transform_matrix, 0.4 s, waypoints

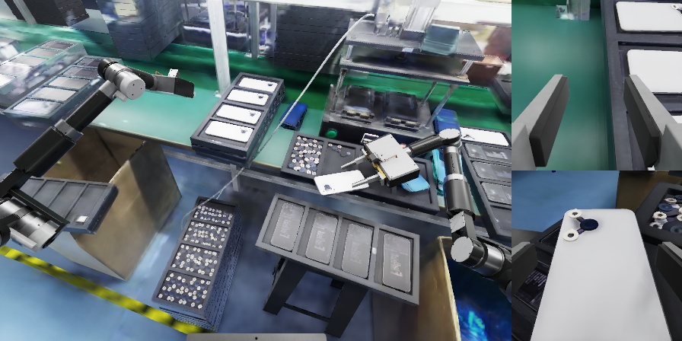R 624 -293 67, -18 90 -39, 98 20 -1, 65. L 877 230 198, 71 -33 -63, -35 -93 9, 30. Base. Head 0 50. Camera 147 -2 652, 65 0 -76, 0 -100 0
right matrix: -0.072 0.980 -0.183 0.624 0.384 0.197 0.902 -0.293 0.921 -0.005 -0.391 0.067; gripper: 0.065
left matrix: 0.615 -0.353 0.705 0.877 -0.159 -0.931 -0.328 0.230 0.773 0.089 -0.628 0.198; gripper: 0.030
base: 0.000 0.000 0.000
head: 0.000 0.873

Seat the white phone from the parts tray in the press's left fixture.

right matrix: -0.071 0.979 -0.192 0.623 0.380 0.205 0.902 -0.295 0.922 -0.009 -0.387 0.061; gripper: 0.082
left matrix: 0.614 -0.353 0.706 0.877 -0.158 -0.931 -0.328 0.229 0.773 0.090 -0.628 0.198; gripper: 0.028
head: 0.000 0.871
